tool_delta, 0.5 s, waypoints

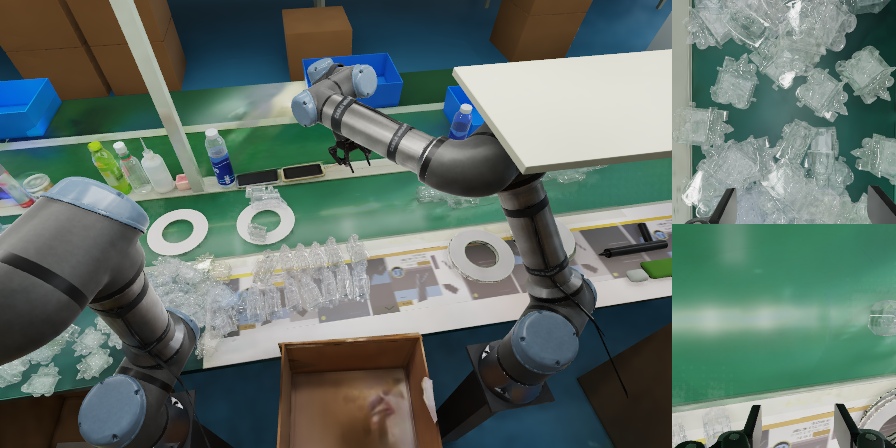R 75 755 853, 37 91 -19, 92 -33 23, 52. L -739 784 398, 12 99 2, 17 0 -98, 87. Camera 960, 0 77 63, 100 0 0

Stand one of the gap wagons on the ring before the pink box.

R500500500 L500542535497480431501
